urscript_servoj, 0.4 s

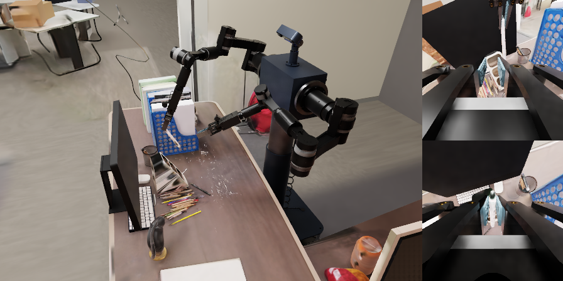R joints 16 100 -28 86 81 60, 637 -74 337, 42 4 -91, -32 -93 -19, 12. L joints -3 68 -116 150 -80 112, 486 32 324, 87 -23 -44, -37 -89 -26, 21. Camera 868 1242 1154, -28 -78 -56, -94 34 0
servoj([0.2718, 1.7521, -0.4898, 1.5022, 1.4216, 1.0528]) # right
rq_move(219) # right
servoj([-0.0556, 1.1857, -2.0242, 2.6265, -1.3979, 1.9469]) # left
rq_move(191) # left

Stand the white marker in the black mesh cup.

servoj([0.1203, 1.8245, -0.4389, 1.1101, 1.3633, 1.0837]) # right
rq_move(233) # right
rq_move(187) # left
